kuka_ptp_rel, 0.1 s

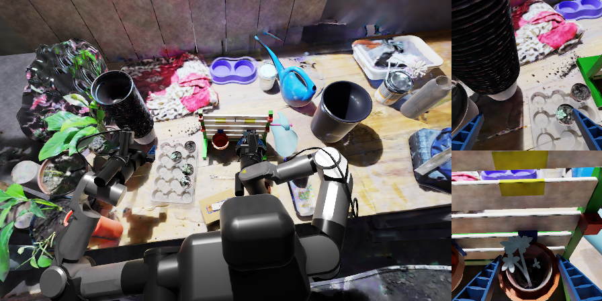R joints -87 -47 95 -120 -17 92 26, 493 -105 123, 86 -10 -50, -12 -99 0, 67. L joints 0 78 20 -125 70 56 70, 455 340 237, 78 -17 -60, -23 -97 -2, 101. Camera 19 30 1137, 39 -2 -92, -9 -100 -2

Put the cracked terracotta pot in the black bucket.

R: PTP_REL {A1 0.05, A2 0.09, A3 -0.01, A4 0.08, A5 0.01, A6 0.02, A7 0.01}
R: GRIP(67.9)
